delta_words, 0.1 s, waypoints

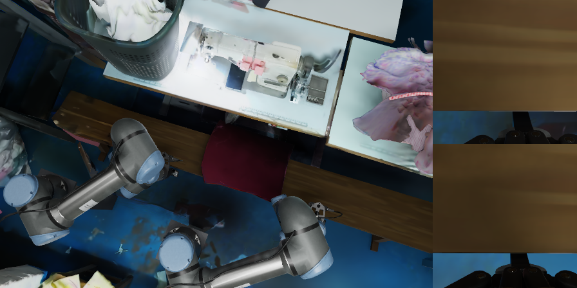R 477 1736 -17, 20 96 19, 95 -14 -28, 0. L -234 1743 217, 19 96 19, 95 -13 -27, 0. Camera 2155, 0 98 20, 100 0 0

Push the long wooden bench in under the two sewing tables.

R right 1 away 9 tipaway 0 L right 2 up 2 away 4 tipaway 0
